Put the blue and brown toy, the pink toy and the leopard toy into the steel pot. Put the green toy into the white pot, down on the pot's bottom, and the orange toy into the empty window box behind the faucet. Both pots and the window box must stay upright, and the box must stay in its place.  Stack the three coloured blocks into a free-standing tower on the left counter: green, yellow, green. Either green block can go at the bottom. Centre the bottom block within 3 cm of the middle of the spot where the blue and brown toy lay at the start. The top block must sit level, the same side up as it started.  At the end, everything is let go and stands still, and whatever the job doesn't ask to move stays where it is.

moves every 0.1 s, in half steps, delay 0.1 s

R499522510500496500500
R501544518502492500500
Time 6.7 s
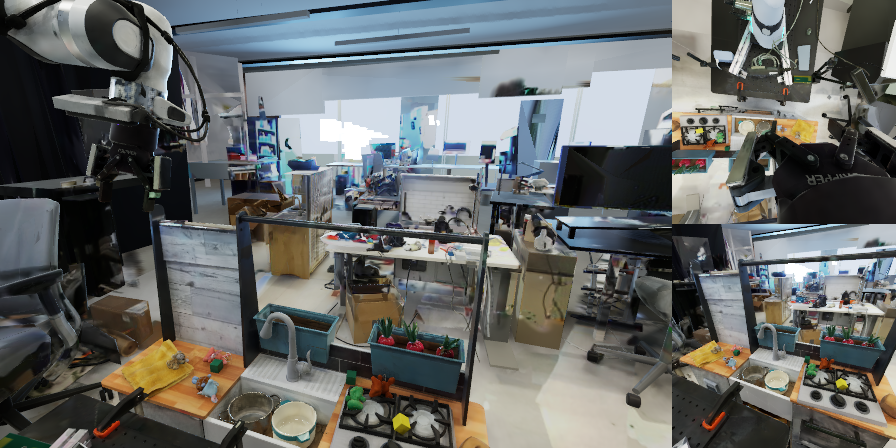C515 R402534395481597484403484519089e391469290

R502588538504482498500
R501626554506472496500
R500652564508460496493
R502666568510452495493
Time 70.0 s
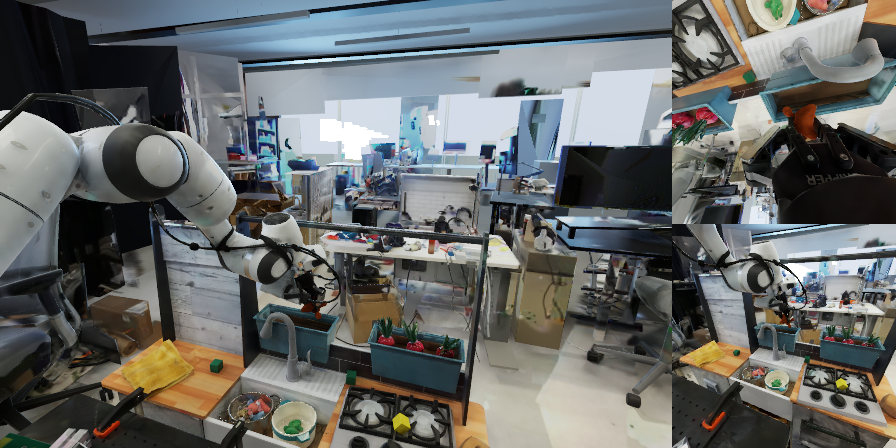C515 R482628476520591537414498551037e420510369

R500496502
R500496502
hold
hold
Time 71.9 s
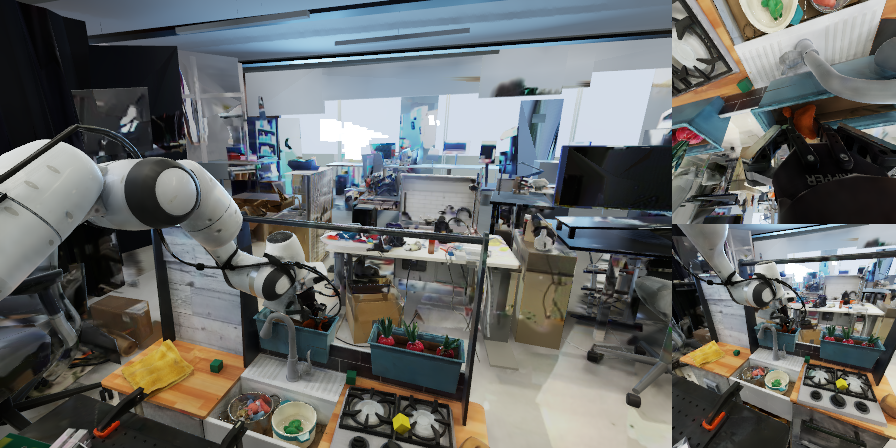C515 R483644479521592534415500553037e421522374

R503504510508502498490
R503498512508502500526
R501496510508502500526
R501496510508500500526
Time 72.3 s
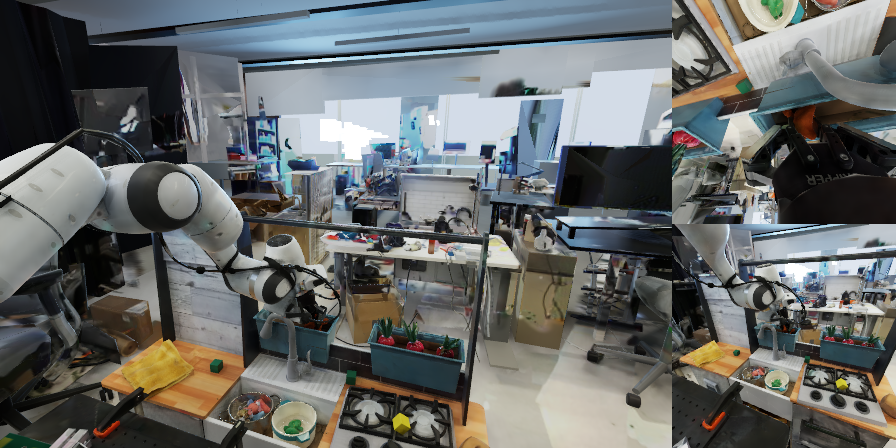C515 R483645479521592534415500553043e421524375

R502498508508500500518
R502500506506500500510
hold
hold
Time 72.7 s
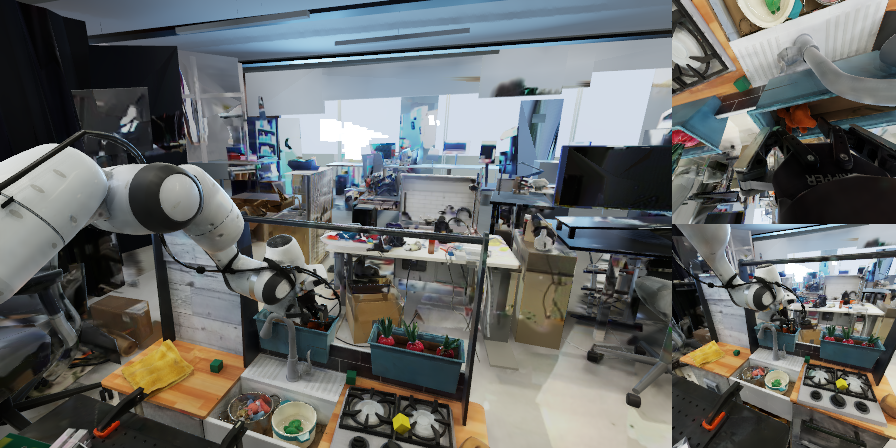C515 R483645480521591536416498554062e422524374

hold
hold
hold
hold
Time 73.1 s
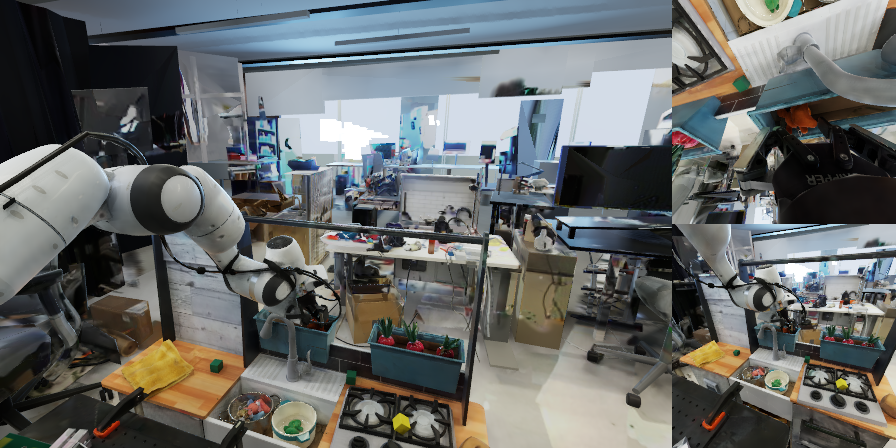C515 R483645480521590537416498554062e422524374

hold
hold
hold
hold
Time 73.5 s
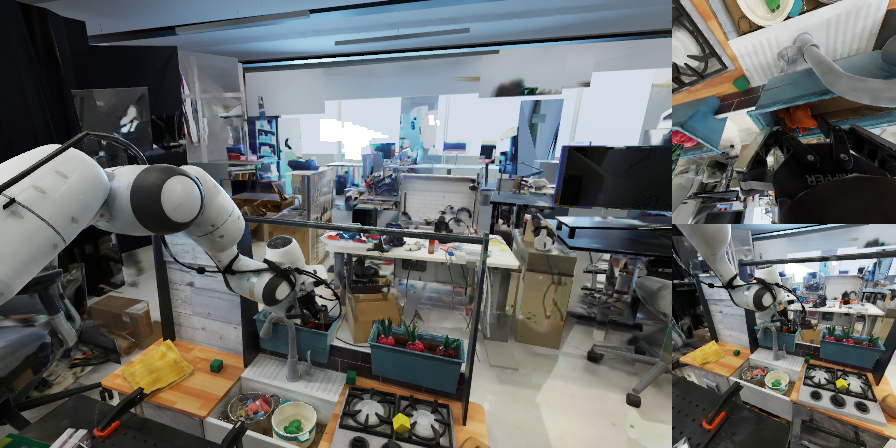C515 R483645480521590537415498553062e422524374

hold
R498474494502496498500
R497448488502490494500
R496424464507480490500
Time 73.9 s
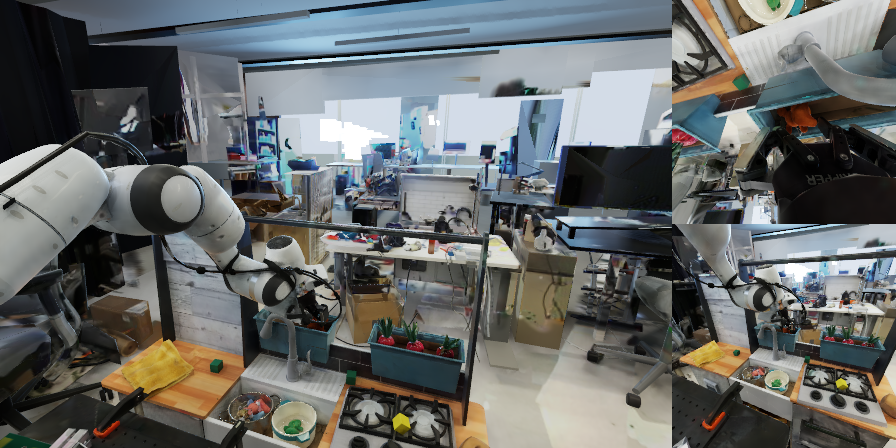C515 R483644481522590538415499552062e423523374

R495406440507470488500
R502422390507464486500
R510444350507460484500
R526488327503470488500
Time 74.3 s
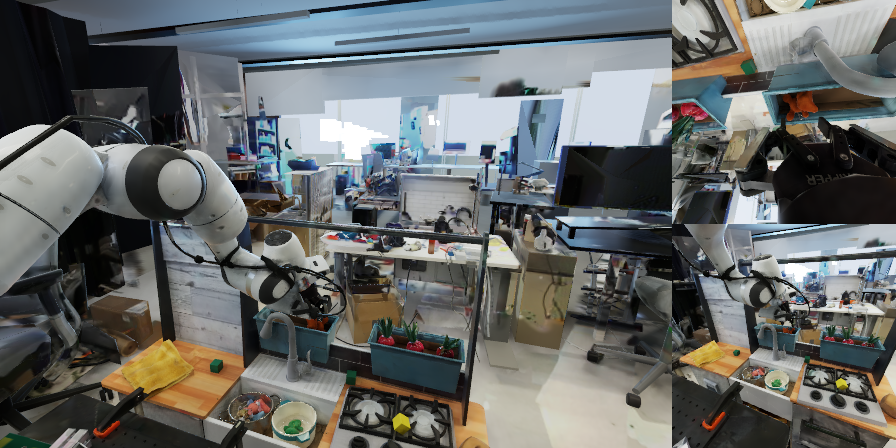C515 R486634475522586546408502540062e428515367

R536524324498482494500
R550566359496490498491
R558594399498494500491
R561610449500496500493
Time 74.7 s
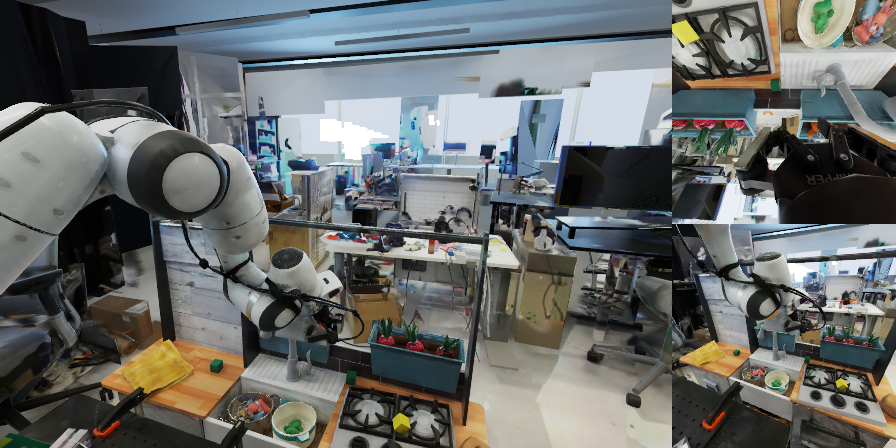C515 R495638452521585548405505532056e442510354

R565622486
R555608513
R548590529
R536562534
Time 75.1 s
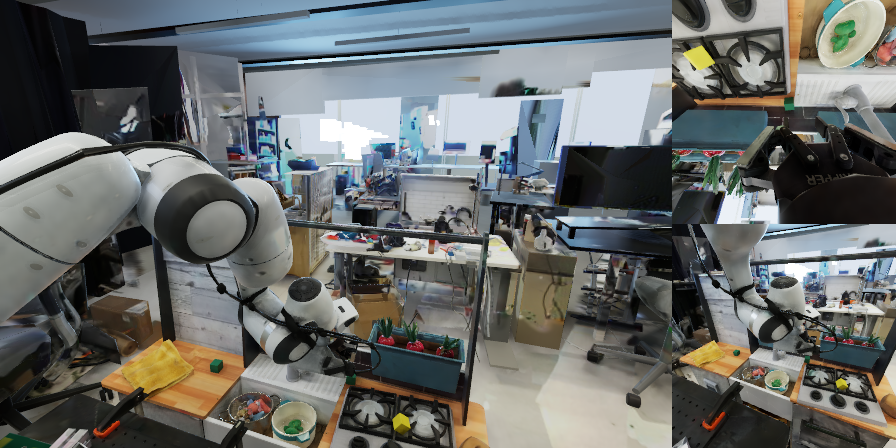C515 R503653445520586547405505531053e452520351

R528544530
R521526523
R513516515
R507510510
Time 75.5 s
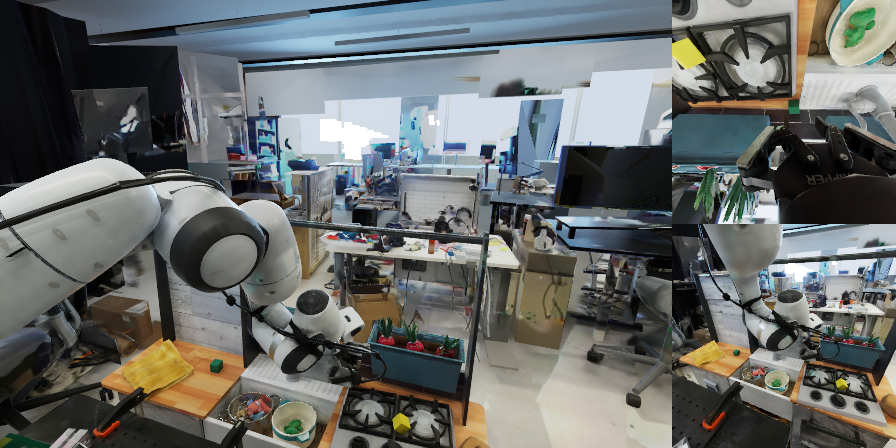C515 R507659448521585549405505532053e454528353

R504508506
R502508504
R500508504
R500510502
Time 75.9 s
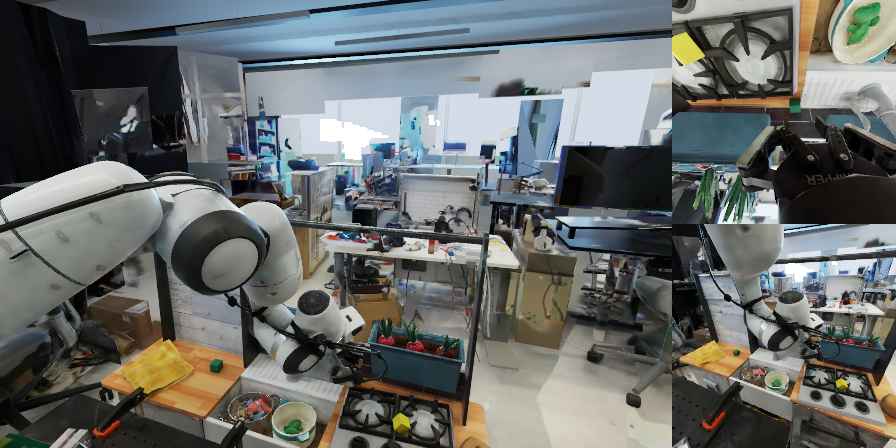C515 R508659449521584549405506531053e455530353

R500508500
R500506500
hold
hold
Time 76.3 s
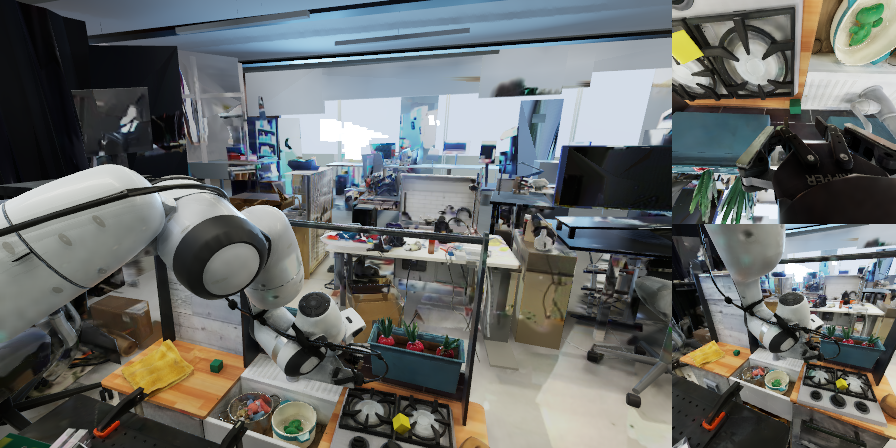C515 R508661449521584550405506530053e455531353

hold
hold
hold
hold
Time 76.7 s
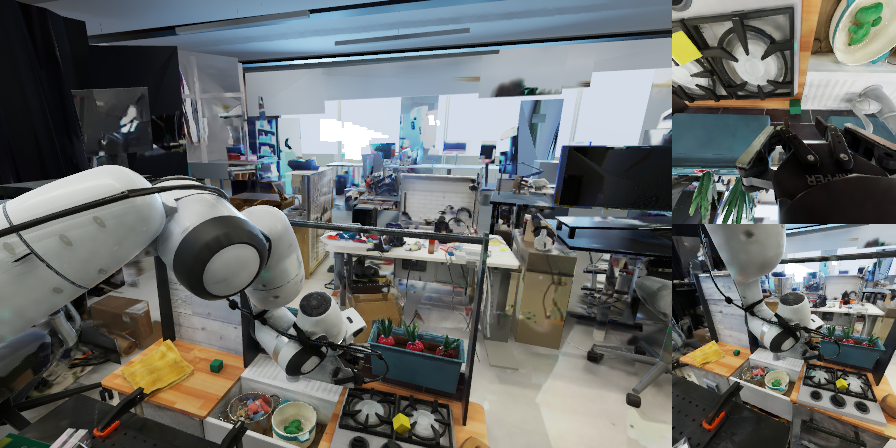C515 R508661449521585549405505531053e455531353

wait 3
R505522514
R510546529
R519568547
R527586560
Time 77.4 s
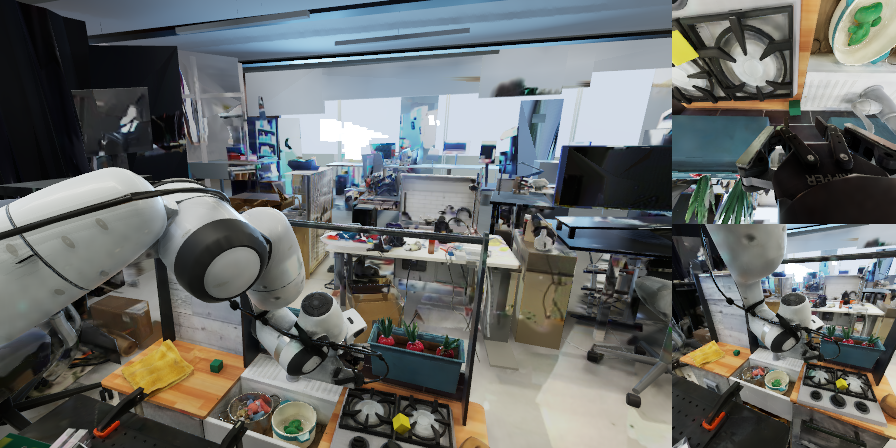C515 R508664451519585549405504531053e455535354

R529586558
R529578552
R528564540500500494500
R526550532500500494500
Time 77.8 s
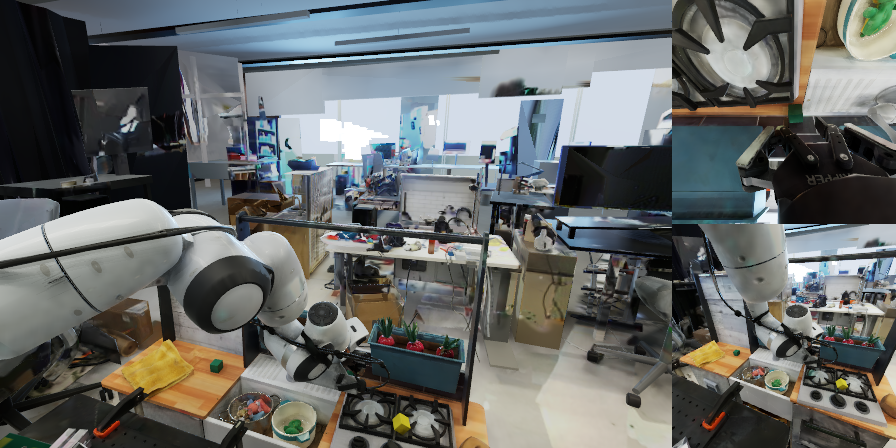C515 R510674457518585549405503531053e454546357

R521538521500500494500
R513530513500498494500
R510522507498498494500
R506516504
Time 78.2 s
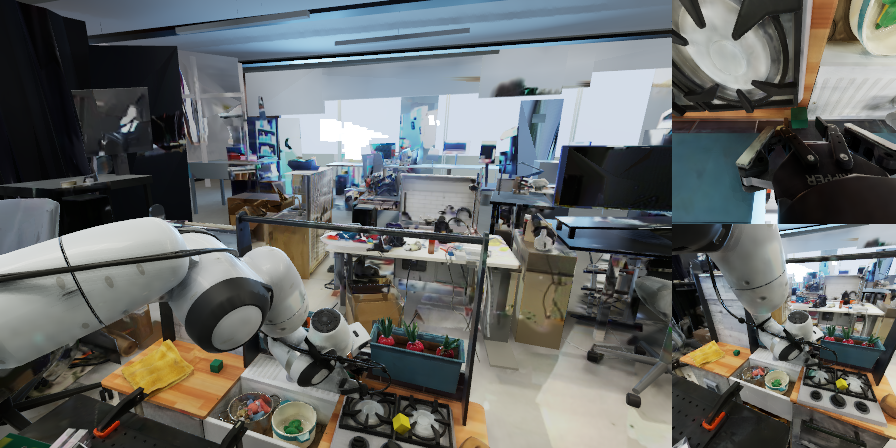C515 R512678459519585549405503531053e453552358

R506512504
R506508502
R504508502
R504508500
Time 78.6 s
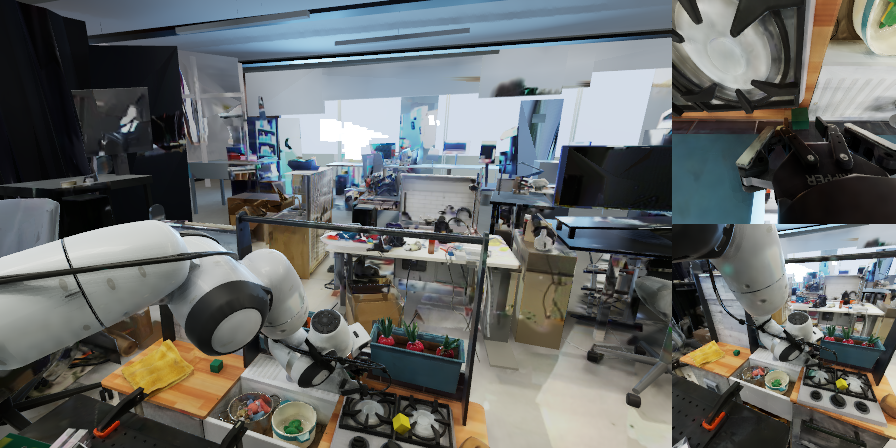C515 R512678460519585549405504531053e453554358

R502508500500500498460
R502504500500500498460
R502502500500502500460
R502498500500502500460
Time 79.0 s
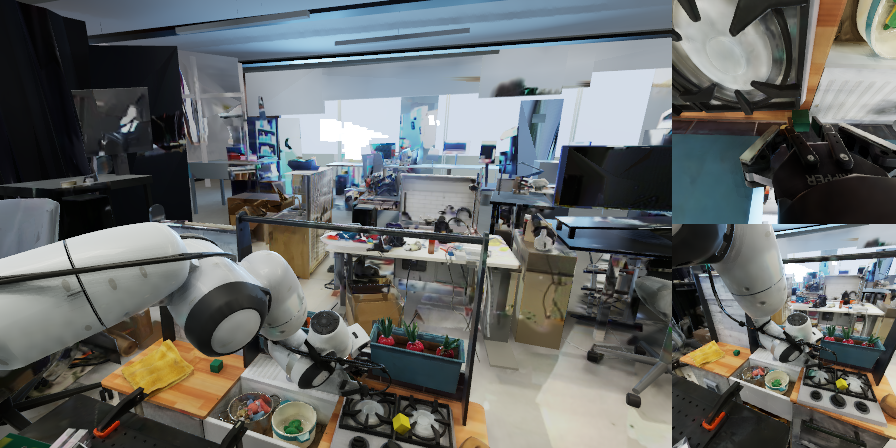C515 R512679460520585549405505530035e452555359

R500498500502502500469
R498498500502502500469
R498498498502502500469
R500498500
hold
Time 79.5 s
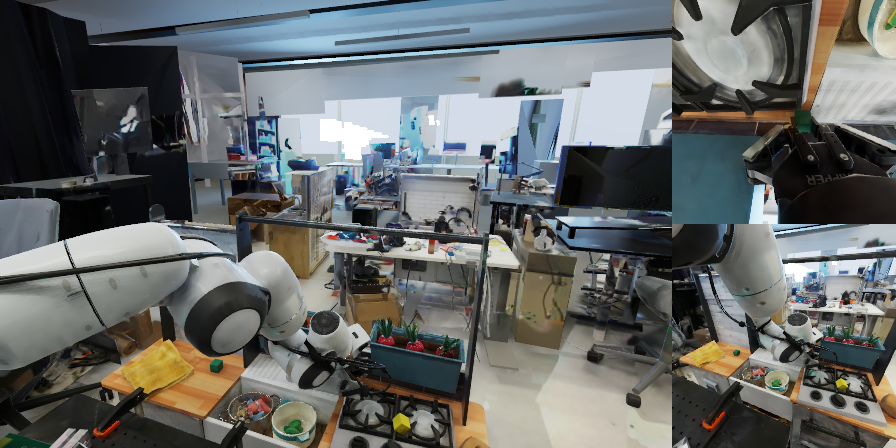C515 R512680460520585549405506530030e452555359

hold
hold
hold
hold
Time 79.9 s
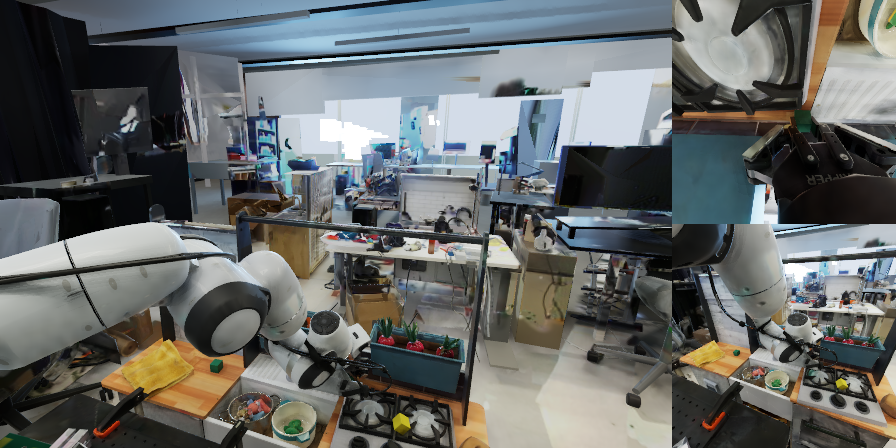C515 R513679460521585549405506531030e452555359

hold
R496500500
R496500498
R496500498
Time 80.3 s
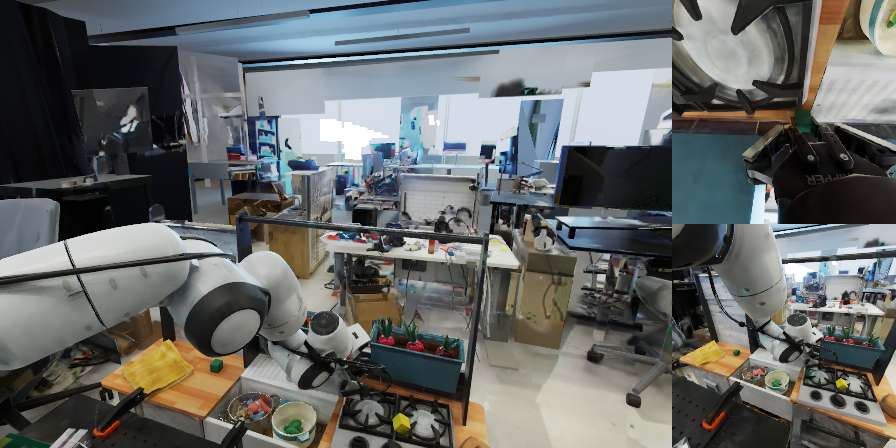C515 R513679460521585549405506531030e452555359

hold
hold
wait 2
R496480492500496502490
R493462482498492502490
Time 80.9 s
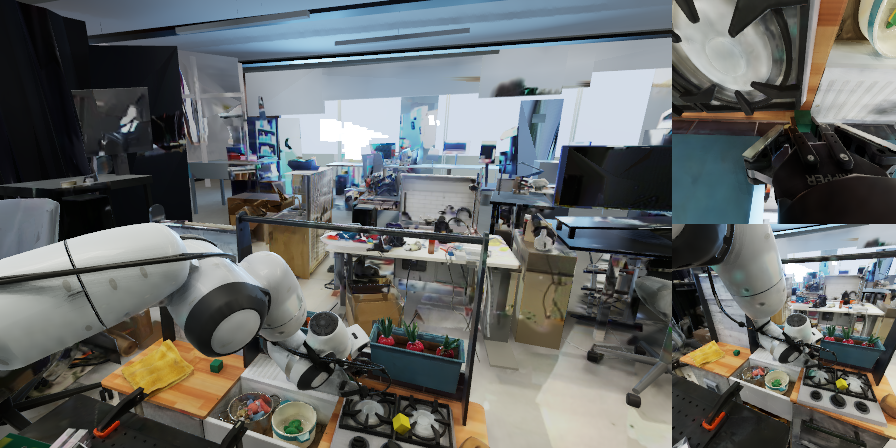C515 R512679460521584549405506531030e453554359

R482420463498480502490
R471384444498468502490
R444376435496458502490
R418384427494452502490
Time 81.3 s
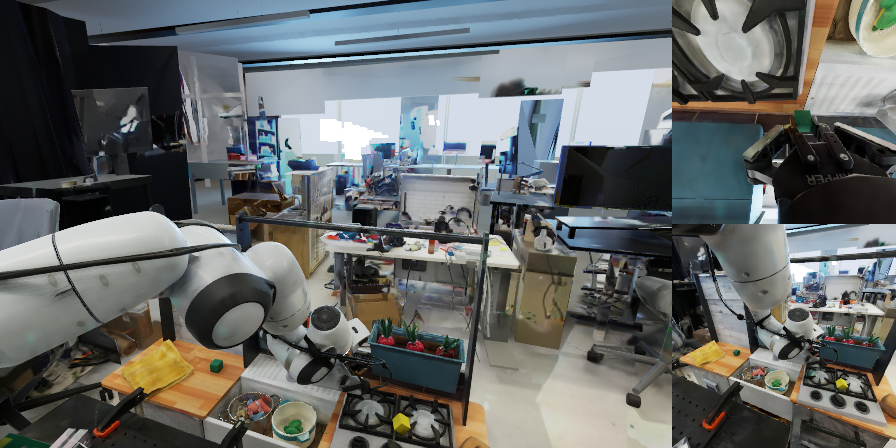C515 R510671458517584552403504525030e456547354

R370426433492442502490
R333466445490434501490
R312500457492428502490
R312516467492424502490
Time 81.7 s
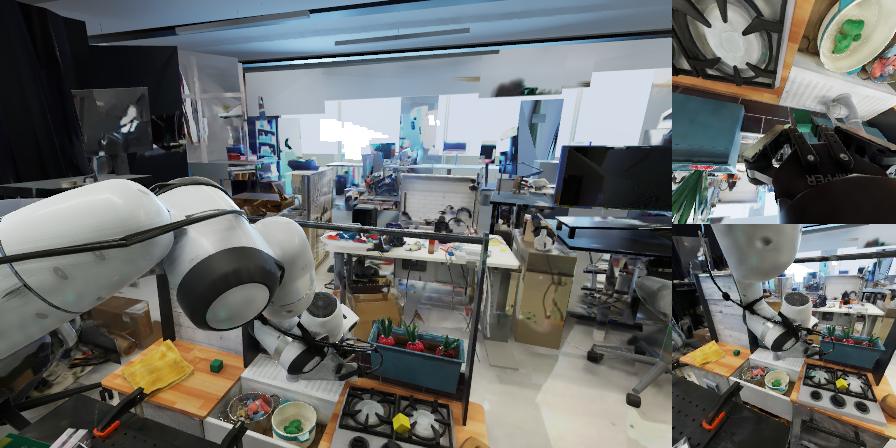C515 R490660452500584554400503496030e462533343

R319522474494422502490
R331524481496422500490
R338524487498424500490
R340526491498424500490
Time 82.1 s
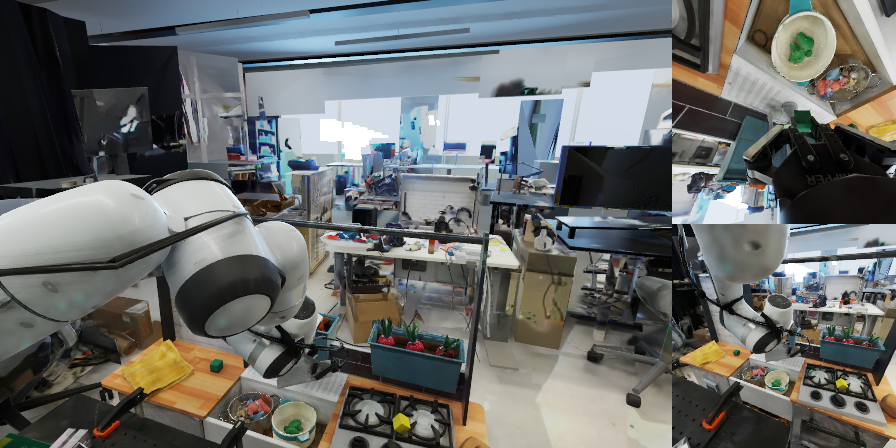C515 R464663450482585549407501463030e464532340

R342524497498428500490
R344522499500430500490
R346522501500434500490
R346524503500438498490
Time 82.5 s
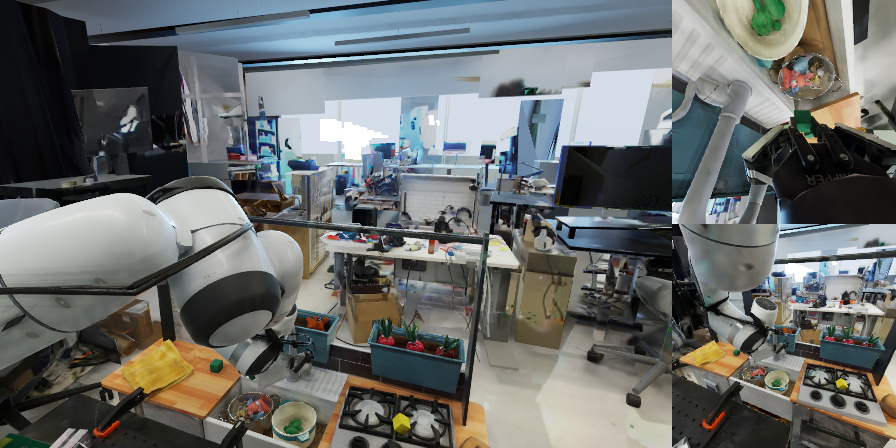C515 R434666450463584538428499431030e463536343

R351528506500448498490
R357530506500454496490
R390540506498468496490
R420550504498480496490
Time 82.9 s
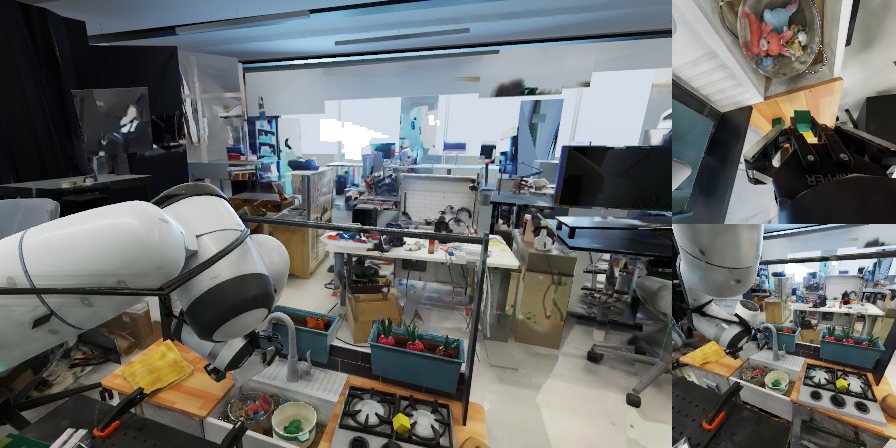C515 R412669450454584530443499418030e460539349

R468556502498488494490
R502562506500494492490
R521556511502498492490
R527550514504500492490
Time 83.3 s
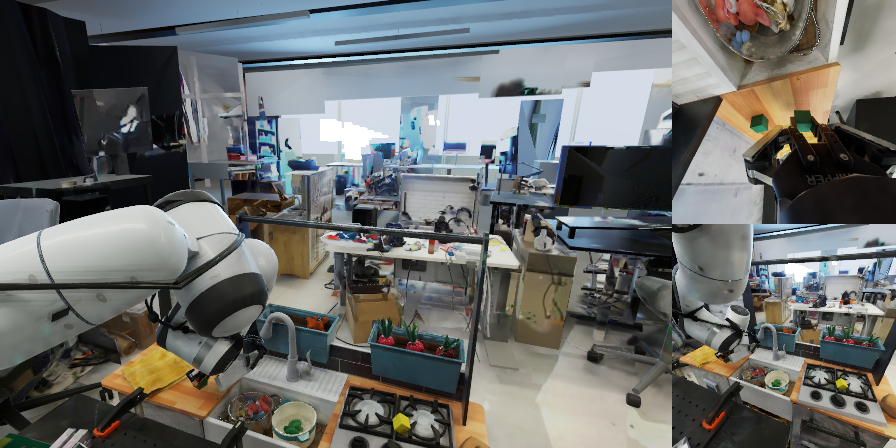C515 R401674449452584526448497414030e456542355

R525538515504498494490
R523528515504498494490
R521520515504496494490
R521516513504496492490
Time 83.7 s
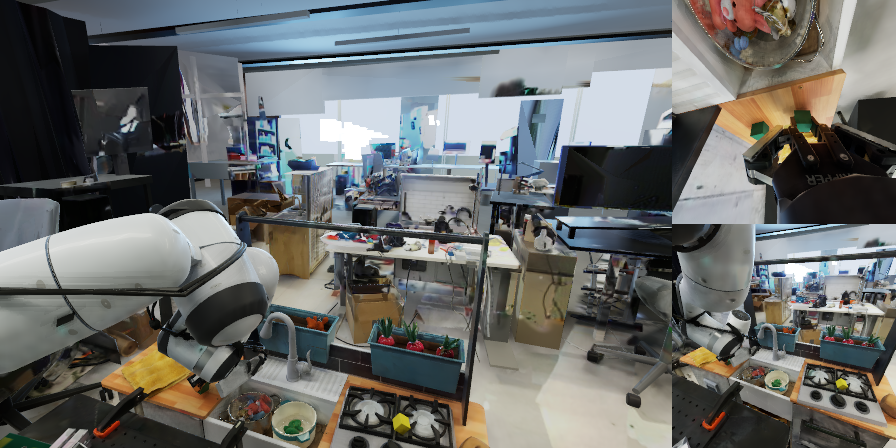C515 R402678449452584526447497415030e456545355

R521514513504496492490
R519514511504496492490
R518514509502496494537
R512512507502498496537
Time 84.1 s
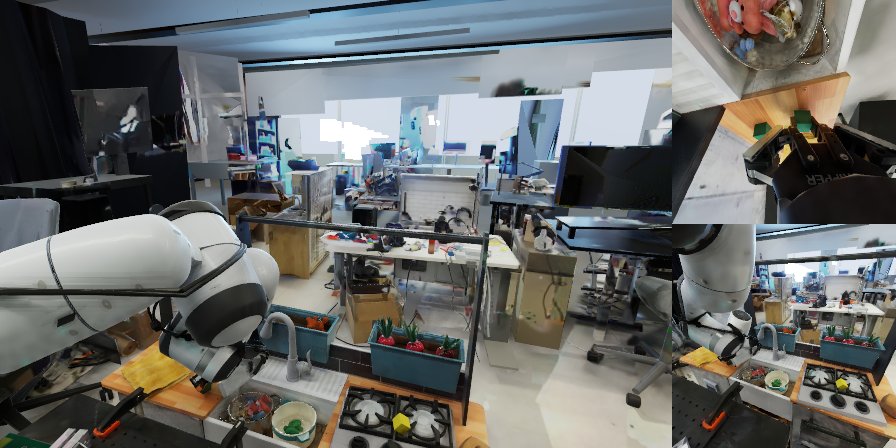C515 R403678450454584527448499415030e456545355

R506508504500498498537
R500504502500500500529
R498500500500500500520
R498498498500500500511
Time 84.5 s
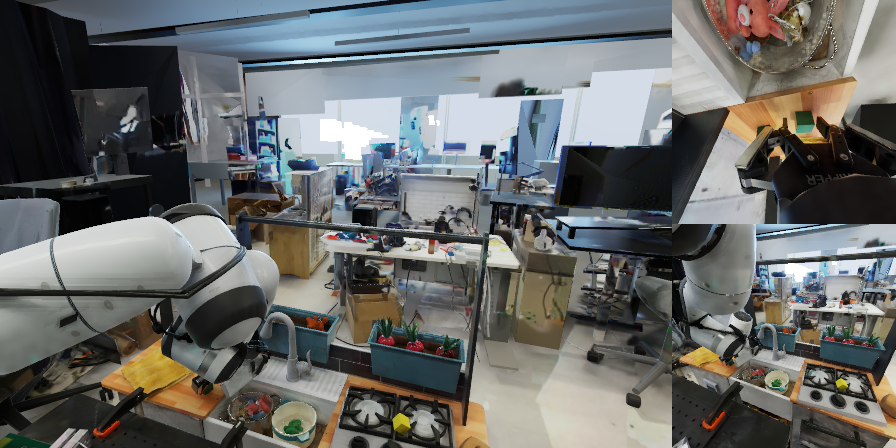C515 R404680451454585527449500414065e455547356

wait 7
R500498496
R500498496
R500498496
R500498496
hold
hold
hold
hold
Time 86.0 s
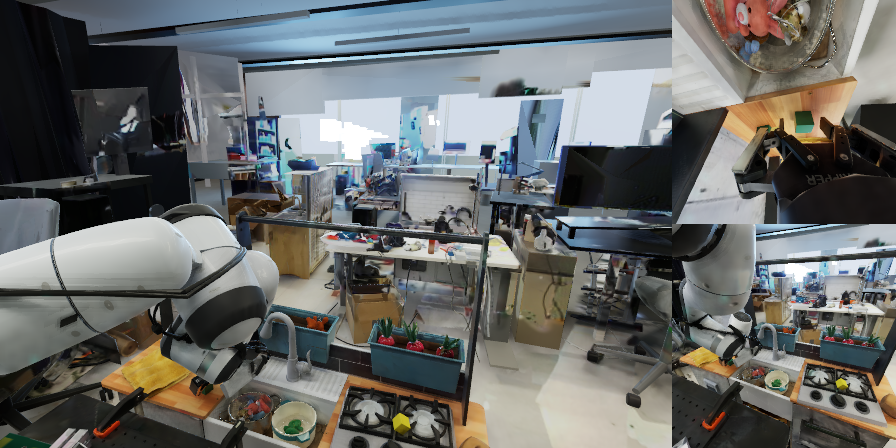C515 R404680451455585527449500414067e455546356

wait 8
R502476500498498496500
R506450498496498494500
R541434488495496486500
R571424476493494482500
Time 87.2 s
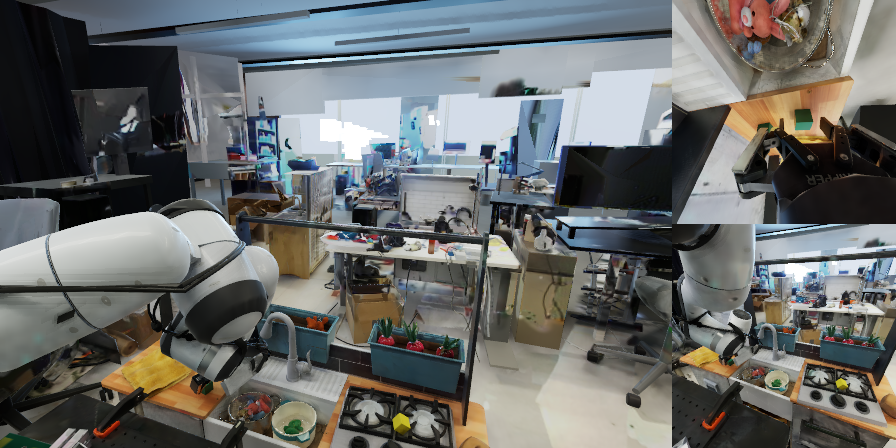C515 R405677451456585527449502414067e455543355

R615434458491490473500
R646450440488488467500
R664464429484486461500
R666472427484484457500
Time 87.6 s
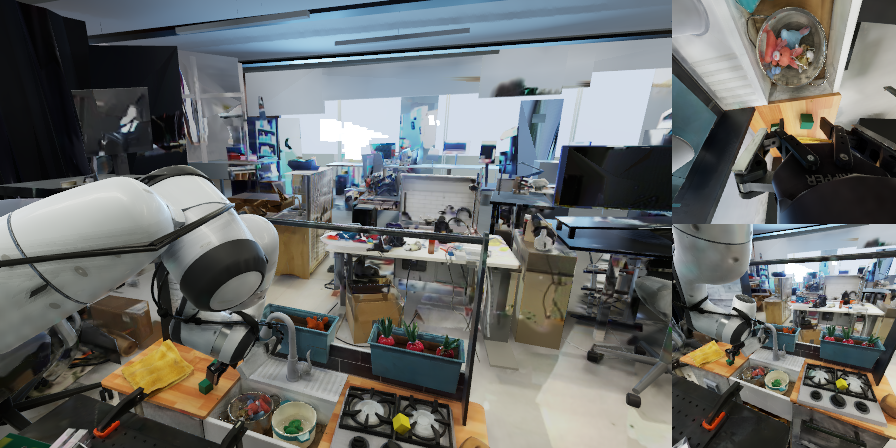C515 R425668446469592524453507412067e455529351

R662476431484480455500
R658476437485478453500
R656478441483476451500
R655478445483476449500
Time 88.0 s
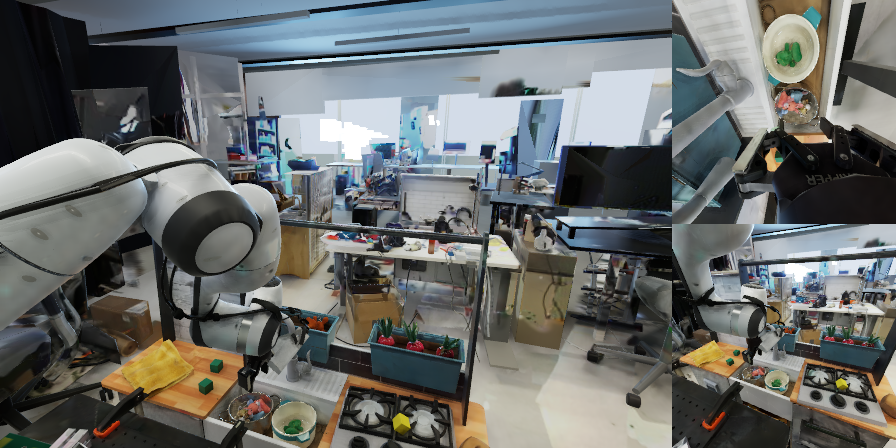C515 R449665437486597519461512409067e453519349

R653478446483476447500
R655478451483478447500
R655478457485480449500
R656480463487482451500
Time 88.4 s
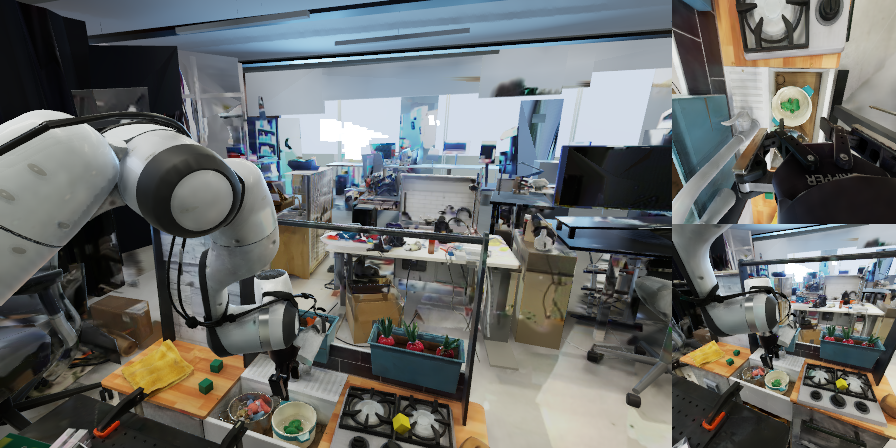C515 R478661426515598510477513404067e446511351

R656484467491482453500
R656488469490482455500
R656492469492484460500
R656494471492484461500
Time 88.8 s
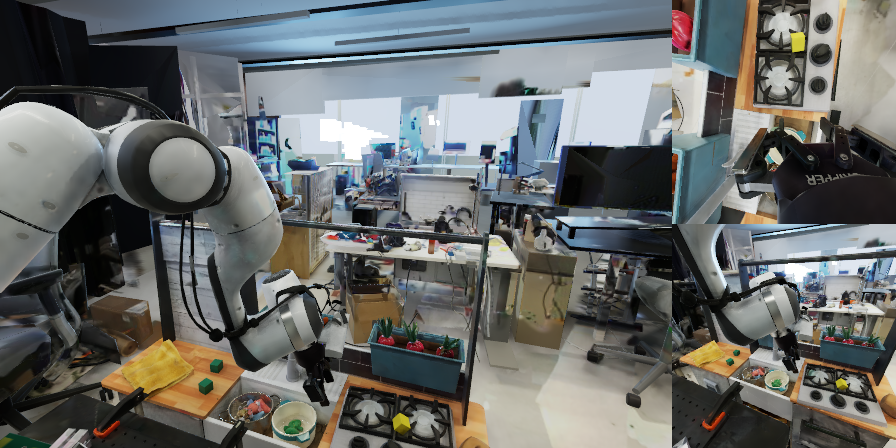C515 R500656418535594507487512402067e443509353

R641500480494486468500
R627510487495488474500
R592520501497490482500
R566526510499492488500
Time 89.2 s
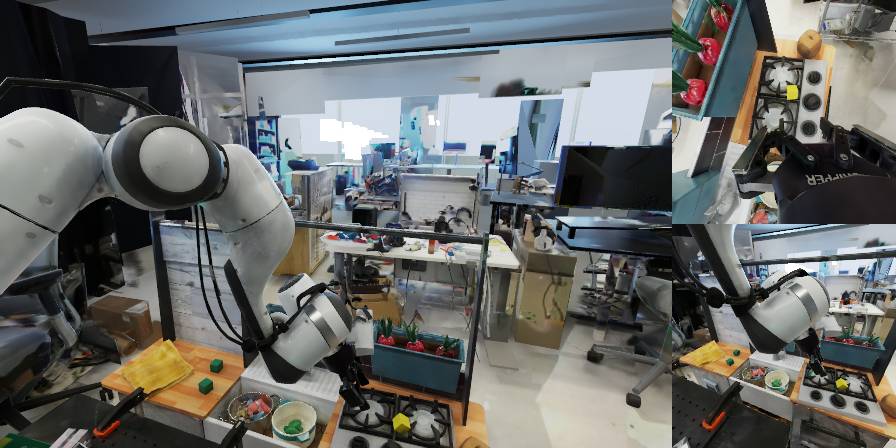C515 R524651409550586506494510401067e442511355

R541530518498492492500
R529530522498494494500
R517530525500494496500
R509530525
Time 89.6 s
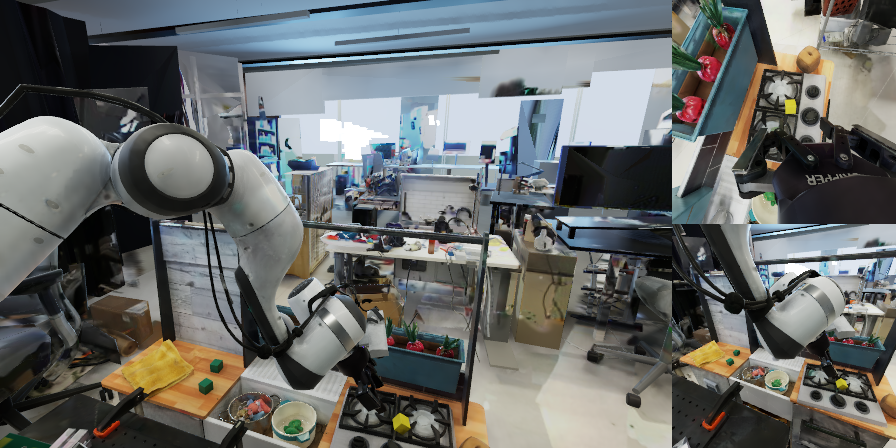C515 R530651408553585506496509400067e444513355

R503530524
R499530522
R497528524
R497528524
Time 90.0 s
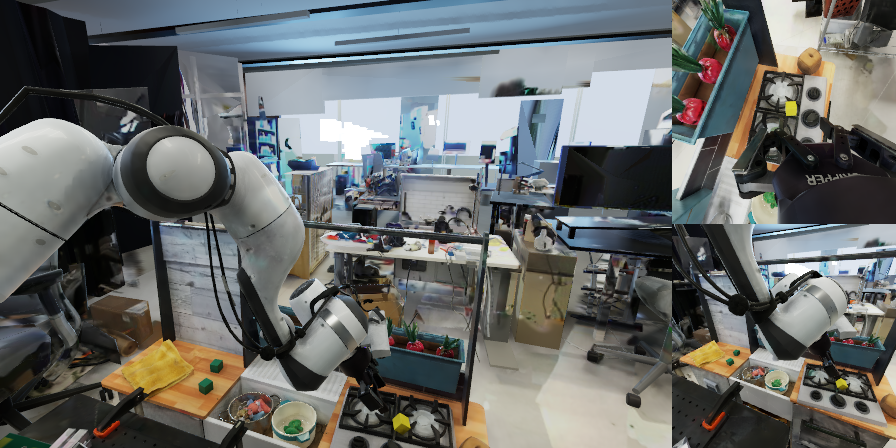C515 R530651408553584506497509400067e444514356

R499526520
R501520514
R504512506
R504502500
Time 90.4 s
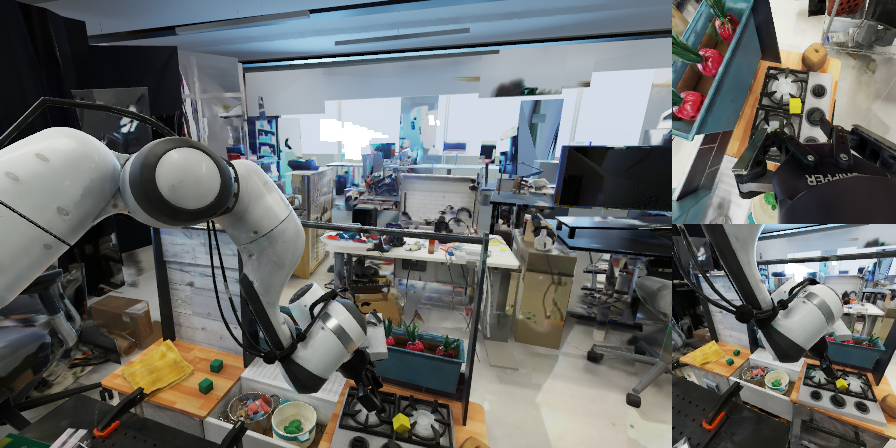C515 R530655411553584507498509400067e444517357

R502496498
R500492498
R498494498
R496494498
